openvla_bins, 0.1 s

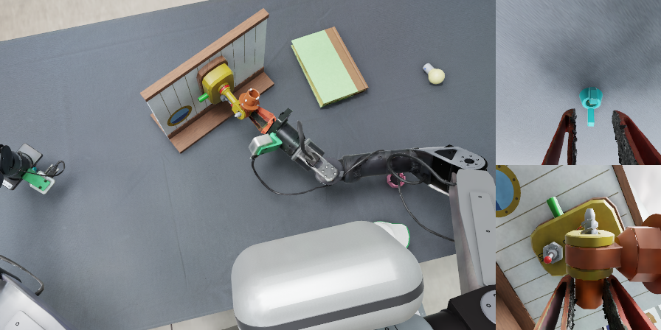R 12 -132 922, -76 -64 8, 33 -50 -80, 18. L -569 9 1018, -22 10 97, -56 80 -21, 25. Camera 1029, 0 -27 -96

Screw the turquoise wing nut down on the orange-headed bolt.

128 128 128 128 128 128 0 128 127 129 128 128 128 70
